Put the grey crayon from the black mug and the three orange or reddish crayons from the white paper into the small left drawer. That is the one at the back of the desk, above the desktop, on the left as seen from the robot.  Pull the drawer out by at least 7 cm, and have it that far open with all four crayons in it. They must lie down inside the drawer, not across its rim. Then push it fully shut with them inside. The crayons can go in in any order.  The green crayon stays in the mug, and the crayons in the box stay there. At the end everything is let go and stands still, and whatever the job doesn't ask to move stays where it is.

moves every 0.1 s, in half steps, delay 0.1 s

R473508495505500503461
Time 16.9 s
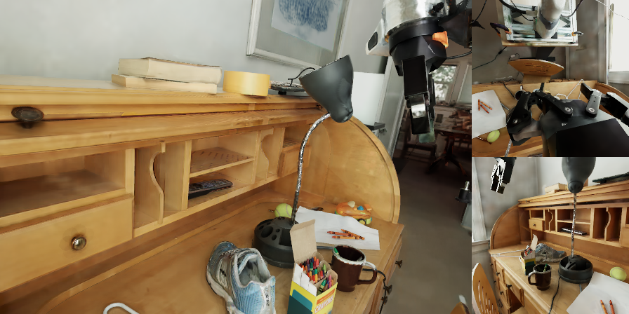C514 R578517359511593464438478424084e652437299

R443514490509500508461
R396528480517502515464
R357538471524504519474
R335546465526506522484
R327550463528506523493
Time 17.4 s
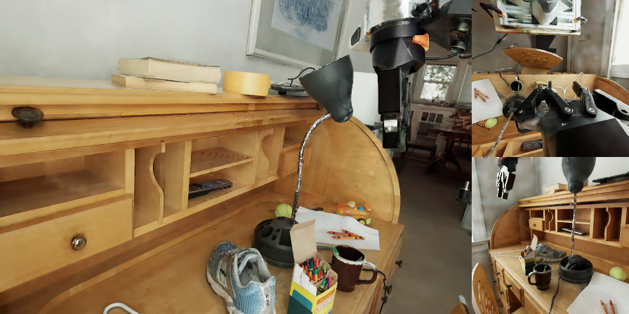C514 R563521357504596474441482422049e650437299

R326550465528506523500
R326550468527508525500
R325548469525508524500
R326548472525508524500
R327548475528506523500
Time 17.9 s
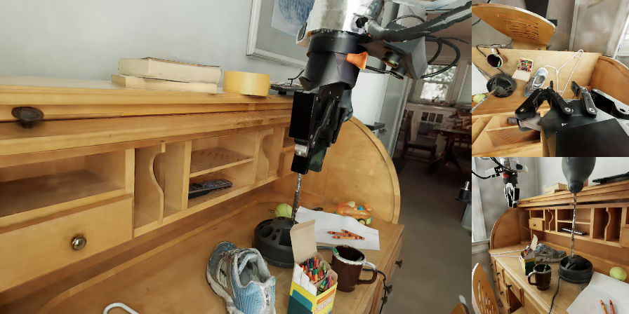C514 R527531349486599495442487420045e640437301

R325548478531506523500
R319546480531504523500
R314544481531504523500
R313542483528504523500
R313542483526506522500
